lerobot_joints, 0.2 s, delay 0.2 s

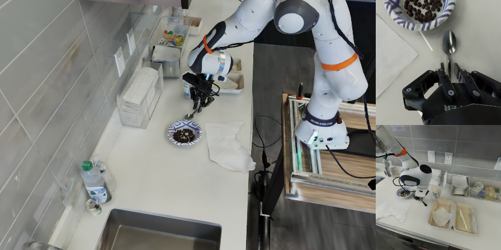R joints 17 27 -26 -131 68 147 55, 515 -59 25, 16 30 -94, 85 -52 -2, 27. Camera 355 932 994, 14 -66 -73, -98 -20 0
{"j1.pos": 17.1, "j2.pos": 27.1, "j3.pos": -26.0, "j4.pos": -131.4, "j5.pos": 67.6, "j6.pos": 147.1, "j7.pos": 55.0, "grip.pos": 31}

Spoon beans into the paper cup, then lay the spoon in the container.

{"j1.pos": 16.3, "j2.pos": 28.5, "j3.pos": -25.3, "j4.pos": -130.8, "j5.pos": 69.4, "j6.pos": 147.7, "j7.pos": 51.9, "grip.pos": 31}
